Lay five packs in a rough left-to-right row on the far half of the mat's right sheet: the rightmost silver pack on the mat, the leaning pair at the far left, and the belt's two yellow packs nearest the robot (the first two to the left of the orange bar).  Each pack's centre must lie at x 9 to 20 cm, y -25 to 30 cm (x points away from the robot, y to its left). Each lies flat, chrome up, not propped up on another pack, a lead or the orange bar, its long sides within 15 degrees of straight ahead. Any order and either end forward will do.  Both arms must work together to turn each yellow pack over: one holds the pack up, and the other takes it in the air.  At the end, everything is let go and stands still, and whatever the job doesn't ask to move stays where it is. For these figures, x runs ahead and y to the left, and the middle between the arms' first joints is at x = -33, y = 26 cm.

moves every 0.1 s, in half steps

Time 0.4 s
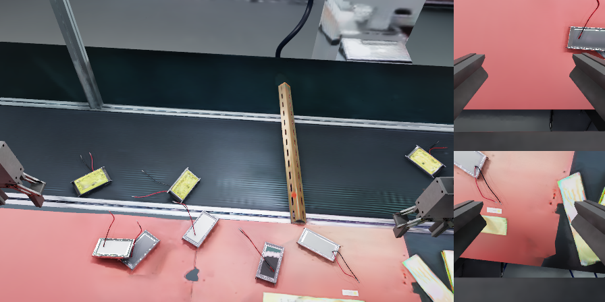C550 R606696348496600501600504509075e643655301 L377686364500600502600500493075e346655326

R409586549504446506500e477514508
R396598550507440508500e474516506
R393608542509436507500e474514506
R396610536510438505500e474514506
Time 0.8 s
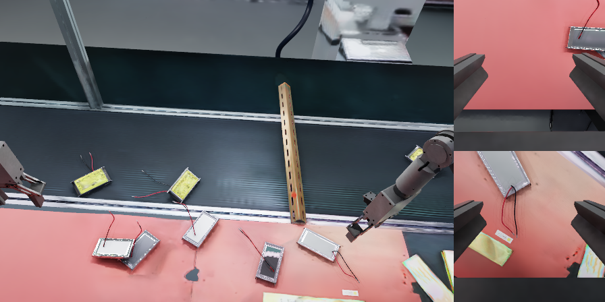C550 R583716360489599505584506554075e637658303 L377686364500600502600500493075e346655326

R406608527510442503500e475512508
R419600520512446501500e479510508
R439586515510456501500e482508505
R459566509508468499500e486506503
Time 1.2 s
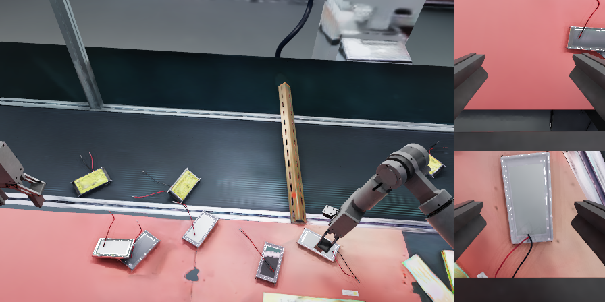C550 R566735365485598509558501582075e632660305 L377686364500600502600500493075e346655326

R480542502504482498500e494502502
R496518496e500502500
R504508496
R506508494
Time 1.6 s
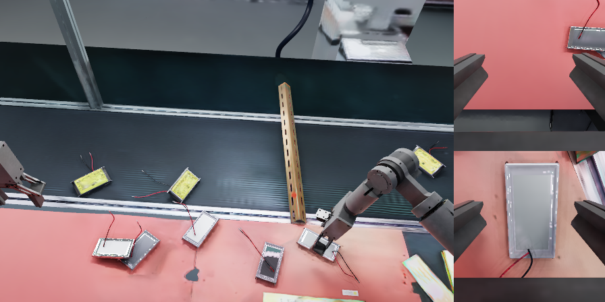C550 R564738366485598510553500585075e631660305 L377686364500600502600500493075e346655326

R508508493
R508508493
R504504496
R502502498
hold
L504504502500496500500e504502500
L512512505498486498500e514508499
L525526510498474498500e528516498
L537538515496464498500e542524495
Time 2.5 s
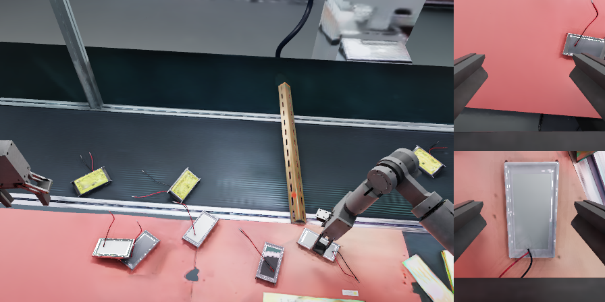C550 R564738366485598510553500585075e631660305 L380690366501600501600499508075e350658325

L545550517496454498500e554528492
L553560516496448500500e563532487
L557568512494444504500e571532485
L559572506492438507500e577532482
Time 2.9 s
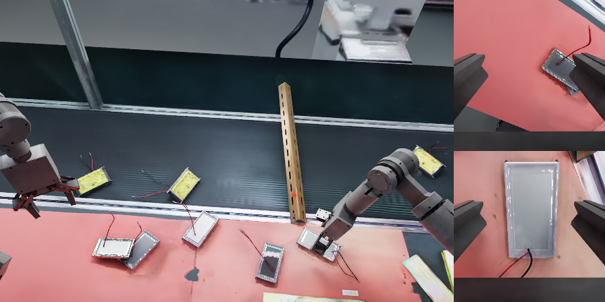C550 R564738366485598510553500585075e631660305 L391703369500600497587502549075e364664323

L562576501495438508500e583532478
L564578495497440512500e586530471
L559574489499440516500e586526469
L555568486502444520500e584520465
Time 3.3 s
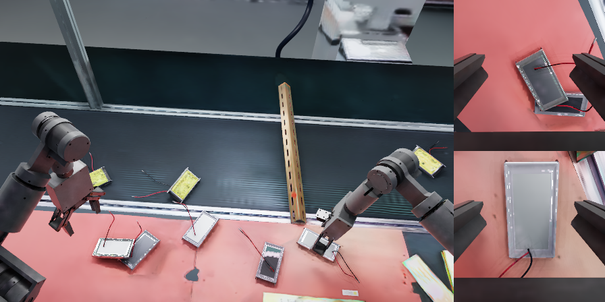C550 R564738366485598510553500585075e631660305 L404719368491599494555510583075e381670317

L555564480504450520500e581516464
L552556478505458518500e575514462
L546546476507464517500e567508465
L540536479507470515500e560504467
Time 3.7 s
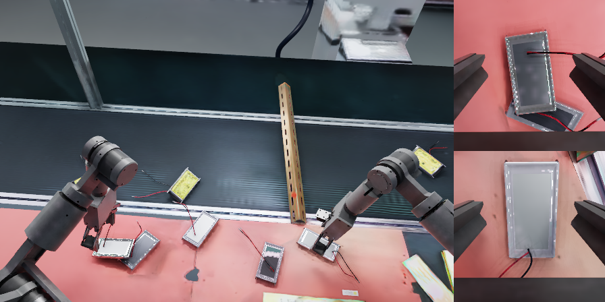C550 R564738366485598510553500585075e631660305 L413731363480598493524511596075e396673310

L531526484507476513500e546502474
L523516488507484510500e533500481
L515510493504492506500e519500487
L504504498e508500495
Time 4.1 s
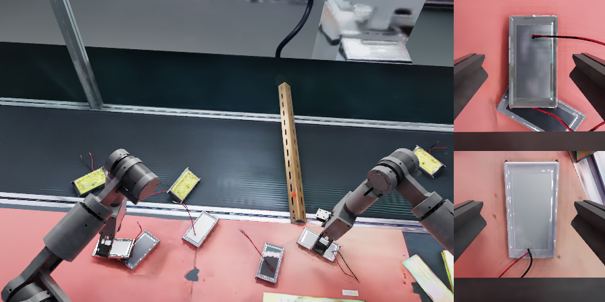C550 R564738366485598510553500585075e631660305 L418734361474597495513509599075e403673306

hold
hold
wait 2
R506510500 L500510502
R510518499 L498520506500502498500
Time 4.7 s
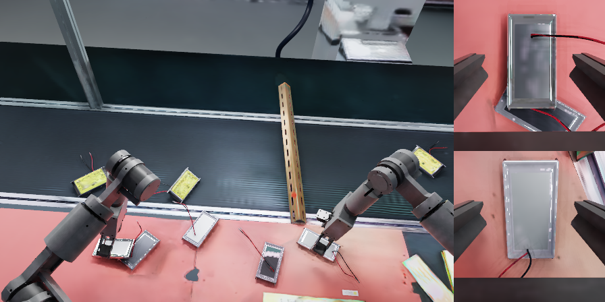C550 R564739366485598510553500585075e631660305 L418735361475597495513508599075e402673306

R510522497 L498522504
R506524498 L498524502e473500512
R502522500 L498524500e469500516
R500522500 L498524498
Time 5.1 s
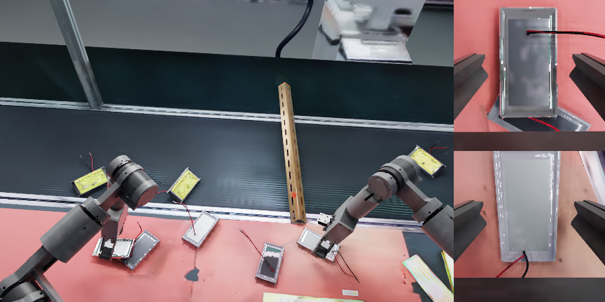C550 R566744365485598510553500585075e632661303 L418740362475597495514509599075e398673307

R500520500 L500520498
R500516500 L500516498
R500510500 L500510498e481498512
R500506500 L500506498e477496516
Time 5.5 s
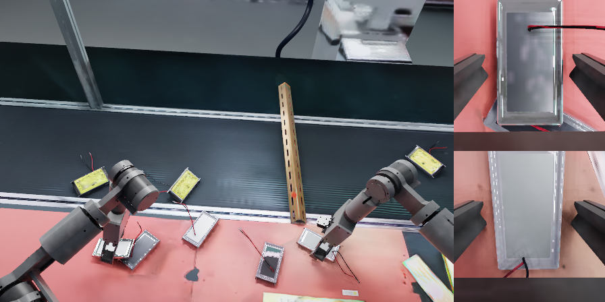C550 R566747365485598510553500585075e631662303 L418743361475597495513509599075e396674307

R500504500500498500469 L496504500498500500471
R500500500500498500469 L498502500498500500471
R500500500500500500477 L500498502500500500478
R500500500500500500487 L500500500500500500487
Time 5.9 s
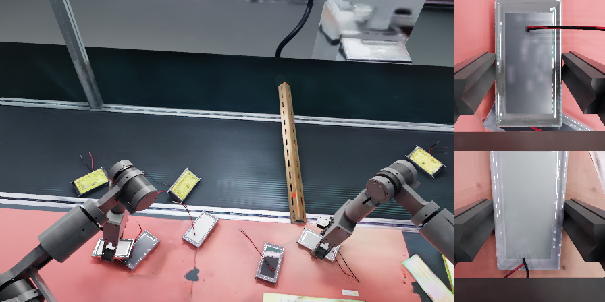C550 R566747365485598510553500585058e631662303 L418744361475597494514509599059e395673308

R500498500500500500487 L500500500500500500487
R500500500500500500487 L500500500500500500487
R500494500 L500490500
R500486500 L500478502
R498484500 L500476504
R500484500 L500476502
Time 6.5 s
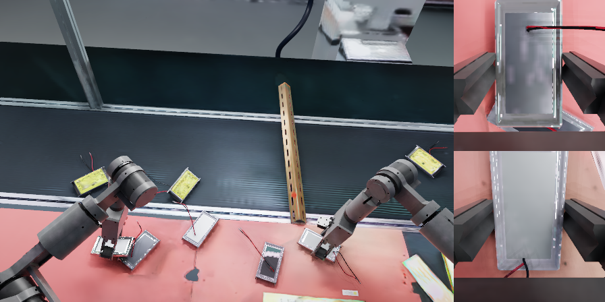C550 R566746364485598509552500585058e631662303 L418740362475597494513509599059e395672310

R500482500 L502474502e485492519
R500484502 L502476502e482490521
R500484502 L500476502
R500482500 L498476504
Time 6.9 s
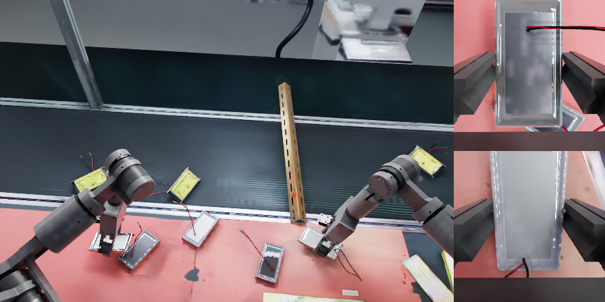C550 R566742365485598509553500585058e632661304 L418735362475597494514510599059e393671313

R498484500 L500476504
R498484500 L500476502
R500484500 L500476502e489490517
R500484502 L502476504e487490519
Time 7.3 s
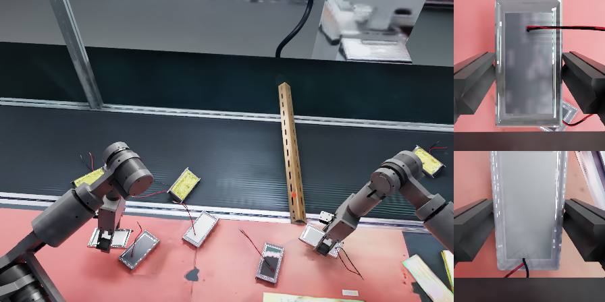C550 R566739365485598509552500585058e632660304 L418730362475597494513510599059e393670315

R500484500 L498476504
R500484500 L500476502
R500490500 L500486502
hold
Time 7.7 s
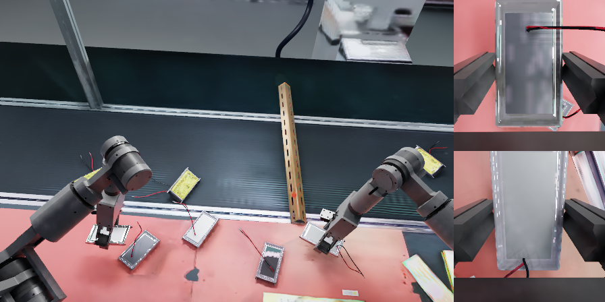C550 R566737365485598509552500585058e633659305 L418726363475597494514509599059e393668317

hold
hold
R506500502500506502490e503504492
R524502502500524502490e506514475
R548504504500544502490e509524457
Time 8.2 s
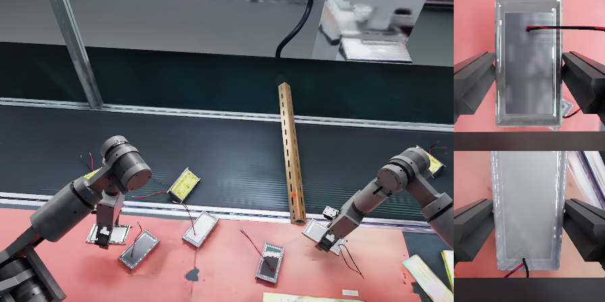C550 R569736366485598512563501577058e634661302 L418726363475597494514509599059e393668317

R578508502498562502490e513532441
R606510498498574502490e517532429
R634510492500582500490e520530420
R647510483500582498490e520526420
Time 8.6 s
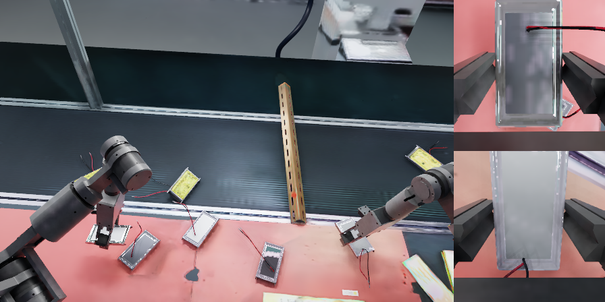C550 R594737366492598518595502530058e637667288 L418726363475597494514509599058e393668317

R644510475500574496490e517518431
R622508473500560494490e514512445
R577504478500536496490e508506467
R527502490498512498490e503502488
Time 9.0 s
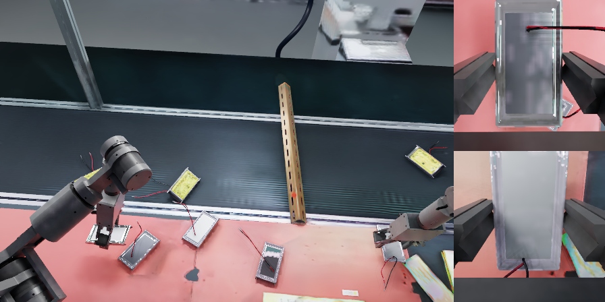C550 R615739361502598518600499494058e640670277 L418726363475597494514509599058e393668317

R504500498
hold
hold
hold
L508500503502504500490e502500500
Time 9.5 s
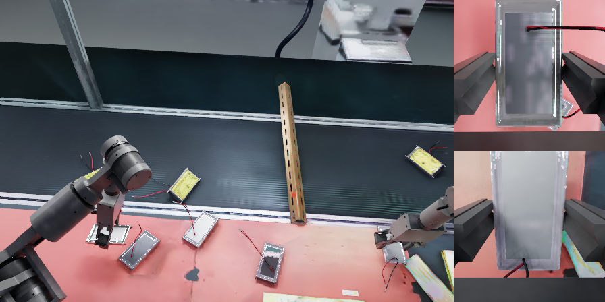C550 R616739361502598518600499493058e640670277 L418726363475597494514509599058e393668318

L531500512504514498490e508494505
L558500522506526496490e515488513
L587500529510540495490e523482518
L611502532512550495490e530478520
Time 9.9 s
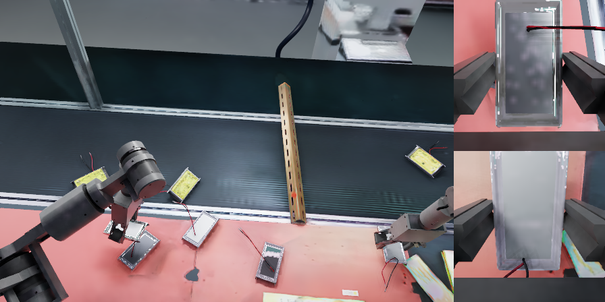C550 R616739361502598518600499493058e640670277 L432726368478597506537503593058e397665320

L627502528512556495490e536472523
L638502521512562495490e538468525
L641504511514566497490e540466523
L641508501514568499490e542464521
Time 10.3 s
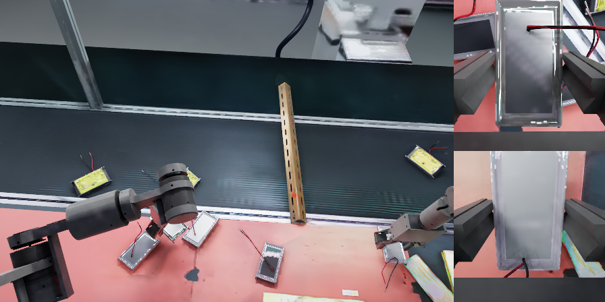C550 R616739361502598518600499493058e640670277 L462727372487596524576494565058e405658325

L636514494512568501490e546462521
L623518488512566503490e546462519
L609522484512562505490e543462515
L593524483511558507490e543464511
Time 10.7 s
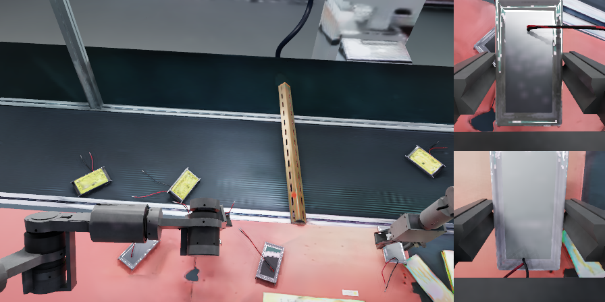C550 R616739361502598518600499493058e640670277 L487732369499594535598493521058e413651329

L575526484509550509490e539468509
L559522487509542507490e533472506
L543518491508534505490e522478504
L530516496506524506490e518484503
